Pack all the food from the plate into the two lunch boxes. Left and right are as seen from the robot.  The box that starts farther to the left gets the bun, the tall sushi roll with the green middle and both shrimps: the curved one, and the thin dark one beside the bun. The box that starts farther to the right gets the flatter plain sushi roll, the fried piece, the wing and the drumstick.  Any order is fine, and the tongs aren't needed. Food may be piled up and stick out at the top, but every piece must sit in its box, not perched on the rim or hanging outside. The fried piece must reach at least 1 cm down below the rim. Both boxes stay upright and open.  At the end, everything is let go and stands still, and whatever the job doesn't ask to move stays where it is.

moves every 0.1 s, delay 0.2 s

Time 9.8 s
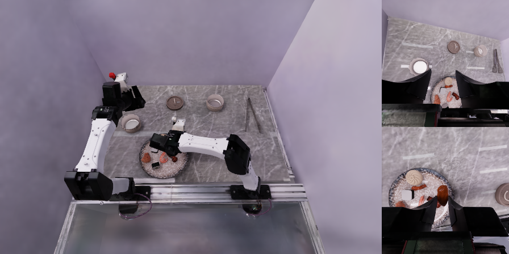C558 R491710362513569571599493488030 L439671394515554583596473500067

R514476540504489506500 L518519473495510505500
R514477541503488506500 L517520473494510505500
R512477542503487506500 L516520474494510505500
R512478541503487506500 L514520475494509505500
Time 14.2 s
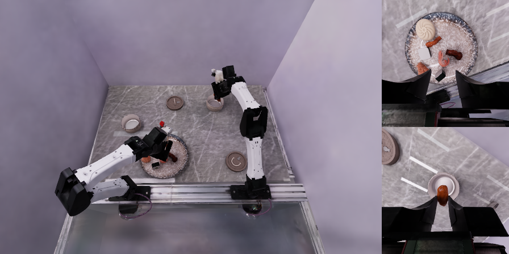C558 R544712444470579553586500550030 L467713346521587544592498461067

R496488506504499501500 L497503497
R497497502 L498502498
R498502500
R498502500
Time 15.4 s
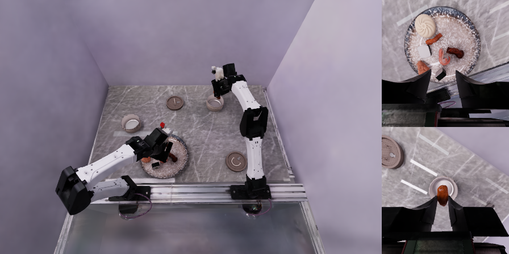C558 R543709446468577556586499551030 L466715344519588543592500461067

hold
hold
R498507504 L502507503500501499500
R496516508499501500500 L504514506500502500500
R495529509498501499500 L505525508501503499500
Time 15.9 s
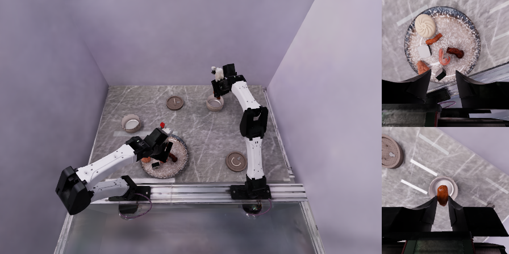C558 R543709446468577556586499551030 L466715344518589543592500461067

R496542510497501498500 L508529512502504498500
R497542508497501498500 L509529512503503497500
R497538506 L511525514503503496500
R498533503 L511520514504502495500
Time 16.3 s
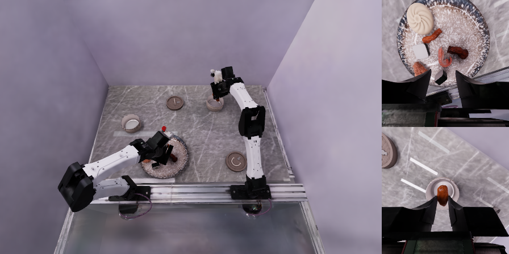C558 R542717447468578553586500551030 L465724344516590540591502459067

R498529503499501499500 L510516513504502495500
R498522504 L509511511504501495500
R498517505 L508507511504501495500
R498511503500501499514 L507504510503501495500
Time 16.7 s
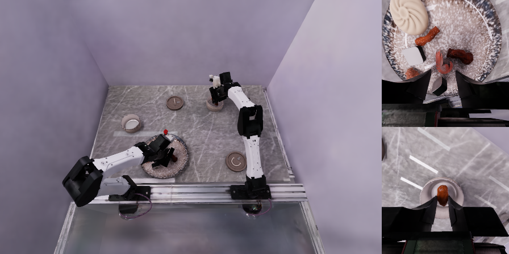C558 R542727447469580552586501551030 L466732344516590540591502458067

R498507502500501499510 L506503508503501496500
R498506500500501499508 L504504506502501497494
R499507500 L503505504501501498494
R499497499 L501505503500501499487
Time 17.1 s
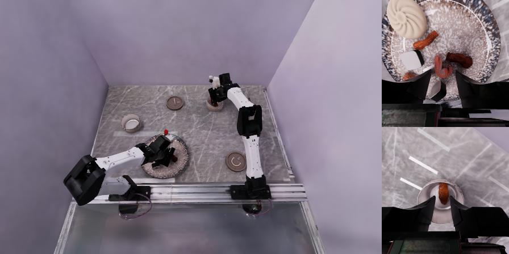C558 R542729448468579552586500551041 L467734346519589542591500458066

R499485499501501500500 L499505503500501500487
R499470499503501501500 L498505502499501500487
R499455499504501502500 L498505500499501501487
R499450499505501502500 L497505499498501501487
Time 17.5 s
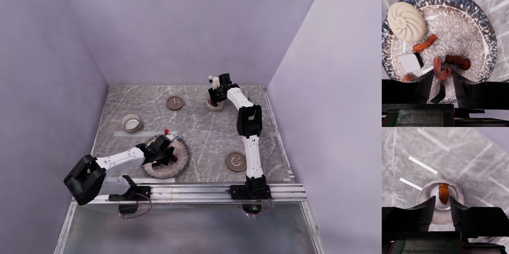C558 R542730448469579553586500551040 L469734347521588543591499458051

R496436494507501503500 L497505499498500501487
R494425491509500504500 L497505499498500501487
R493429489508500504500 L497504498498500501494
R486446477505499503513 L497498498498500501494
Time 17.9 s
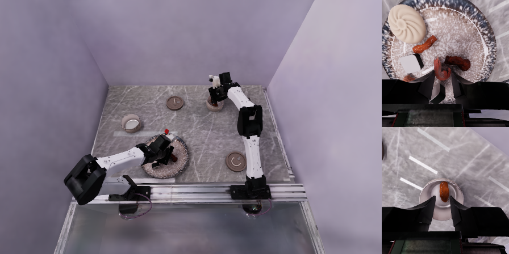C558 R542725448468578553586500551040 L469734348521587544591499458044

R479468464500498501513 L497492498498500501494
R479485462497498501510 L496489498498500501504
R476485464499498500500 L496480498
R478480466501499501500 L498470499
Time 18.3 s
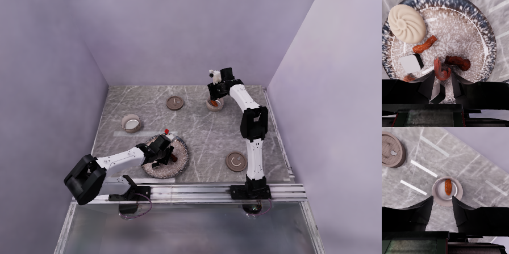C558 R538713442466576556584499553053 L468734347521588543591499458044

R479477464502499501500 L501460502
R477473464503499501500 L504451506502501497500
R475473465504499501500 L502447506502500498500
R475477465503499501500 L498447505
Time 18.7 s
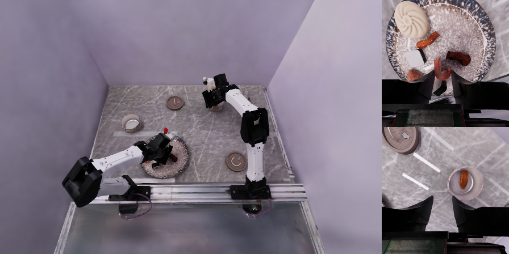C558 R531715428464579549582501558053 L467728346519589541591500458044

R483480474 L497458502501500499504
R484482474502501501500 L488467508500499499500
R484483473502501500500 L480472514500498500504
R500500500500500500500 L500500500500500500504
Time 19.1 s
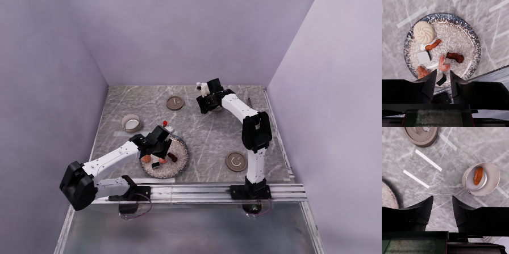C558 R523712417462580547579500562053 L467716348519589542591500458035

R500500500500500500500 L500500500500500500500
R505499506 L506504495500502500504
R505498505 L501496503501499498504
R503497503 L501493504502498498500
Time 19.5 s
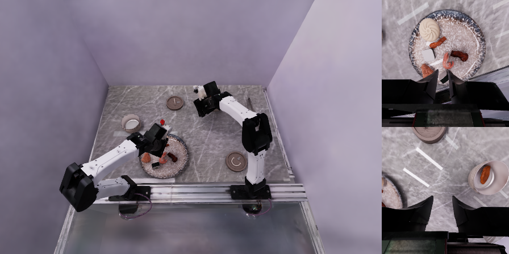C558 R520713413463581546578500563053 L464716349517590540591501459027

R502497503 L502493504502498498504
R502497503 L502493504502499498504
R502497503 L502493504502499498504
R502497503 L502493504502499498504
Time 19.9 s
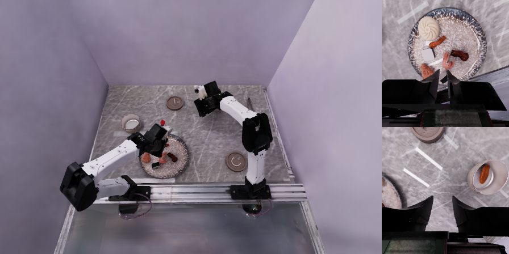C558 R521713413463581546578500563053 L464717348516590540591501459020

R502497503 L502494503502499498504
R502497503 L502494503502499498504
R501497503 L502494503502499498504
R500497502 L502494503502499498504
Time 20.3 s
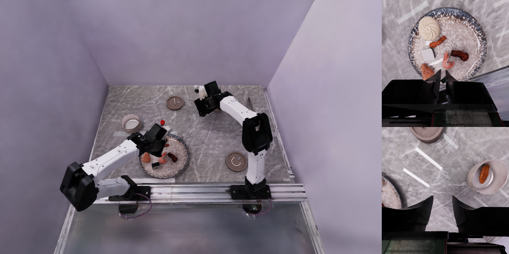C558 R521713413463581546578500563053 L464717348516590540592501460012

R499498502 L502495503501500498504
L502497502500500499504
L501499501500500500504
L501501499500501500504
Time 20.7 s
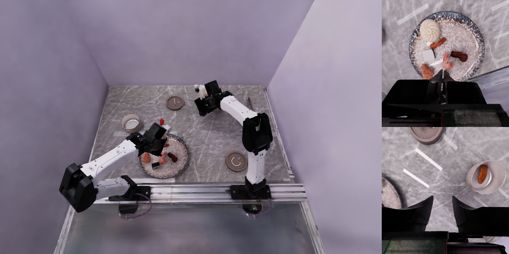C558 R521712414463580547578500562053 L464715349517589541592500461004

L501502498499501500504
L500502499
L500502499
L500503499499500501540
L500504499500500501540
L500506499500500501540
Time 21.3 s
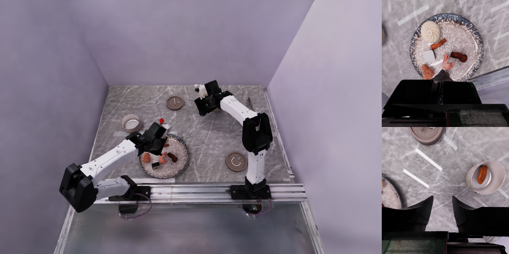C558 R521712414463580547578500562053 L464715350518589542592500461004

L499509499499500500530
L501512497499504500525
L502515495499508500513
L504521491500514501500
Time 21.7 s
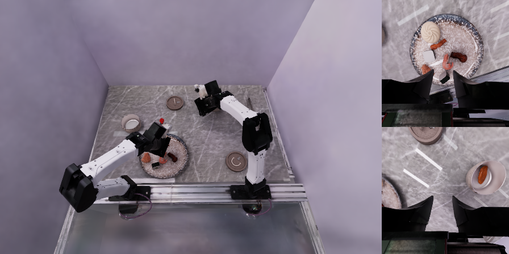C558 R521713414463580547578500562053 L464715350518589542592500461060

L506524490501519500500
L507531490501521500500
L510534491502521499500
L510533495503517498500
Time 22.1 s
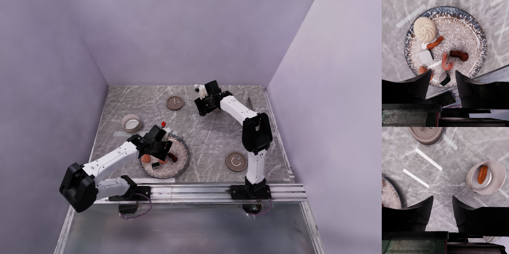C558 R521713414463580547578500562053 L464722347522590538587500451067

L509532498503512498500
L508525500502508498500
L507520501502506499500
L506513501502505499500
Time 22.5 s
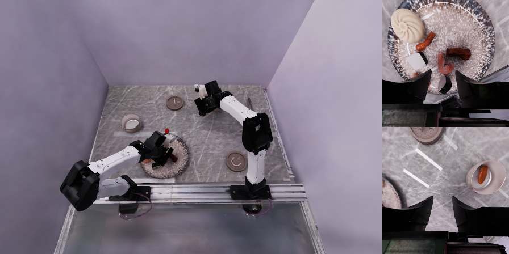C558 R521713414463580547578500562053 L465731346526590536581500442067

L505511500502504499500
L503511497501504500494
L502511496500504500494
L501510495499504501487
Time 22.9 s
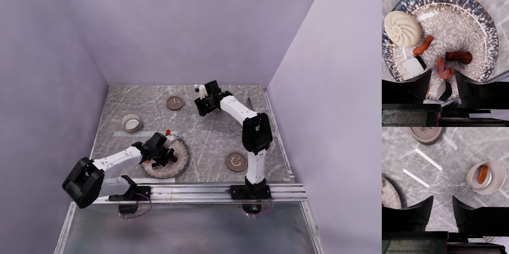C558 R521713414463580547578500562053 L467733347528588538581500441066

L501508495499503501487
L500507494499503501487
L499507494499503501487
L499507494499503501487
